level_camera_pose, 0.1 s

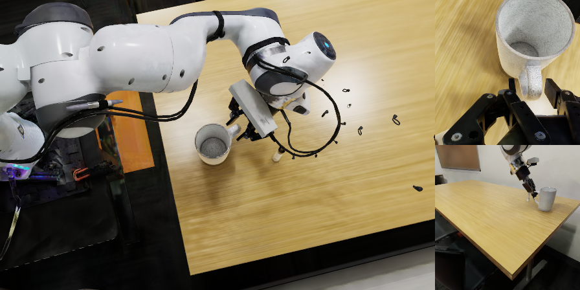R 49 1106 283, -49 82 -30, -55 -3 83, 44. Camera 1193, 0 98 21, 100 0 0
R512776321451582470445497583044

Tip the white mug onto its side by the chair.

R511777320453583469446500584044
